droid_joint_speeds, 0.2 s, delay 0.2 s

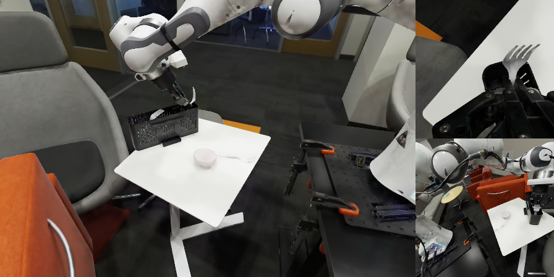R joints -11 72 -7 -47 -15 91 -38, 614 -258 115, -53 -26 -81, -44 90 0, 8. Camera 409 478 536, 13 -79 -60, -98 -19 3

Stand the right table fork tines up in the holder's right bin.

[0.00, 0.03, 0.00, 0.06, 0.00, -0.02, -0.01, 0.71]
